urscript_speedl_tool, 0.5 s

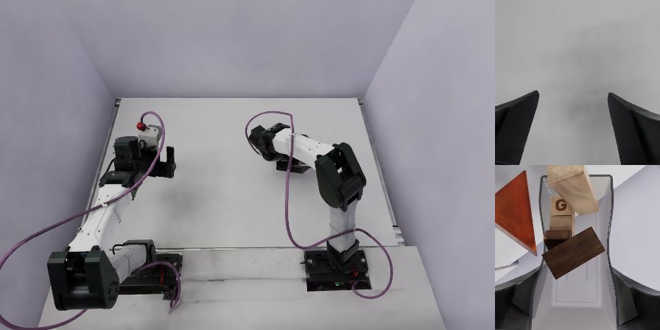R 240 796 527, 66 63 40, 7 -58 81, 79. L -273 786 477, 19 61 77, 98 -5 -20, 91. Camera 940, 2 86 52, 100 -3 0

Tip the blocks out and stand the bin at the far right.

speedl(in_tool([-0.074, -0.032, 0.068, -0.13, -0.38, -0.24]), a=5) # right
rq_move(146) # right
speedl(in_tool([0.000, 0.000, 0.000, 0.00, 0.00, 0.00]), a=5) # left
rq_move(0) # left
